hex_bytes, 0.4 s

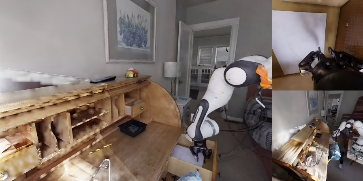R 437 666 783, 12 99 -8, 83 -15 -53, 40. Camera 543, 0 21 98, 100 1 0

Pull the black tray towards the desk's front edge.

8117EC7EF8008008008BA
